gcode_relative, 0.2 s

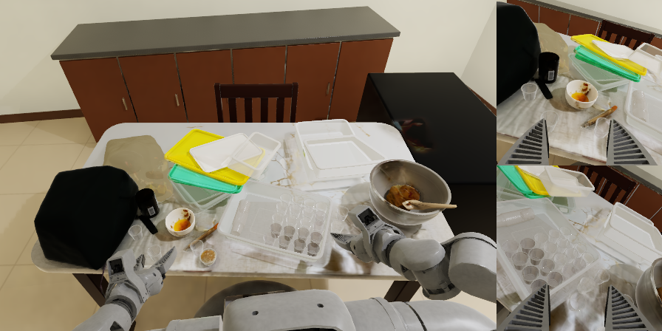R 379 -261 189, 74 6 -67, 37 -87 33, 77. L 380 271 143, 84 -11 -53, 1 -97 23, 86. Camera -112 41 914, 73 -5 -68, -9 -100 -3

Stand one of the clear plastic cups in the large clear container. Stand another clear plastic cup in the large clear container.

T1 G91 G1 X3.4 Y-2.8 Z-10.3 A1.3 B1.3 C-0.3 S62.4
T2 G91 G1 X6.3 Y4.6 Z-5.8 A1.5 B1.3 C-1.9 S62.2
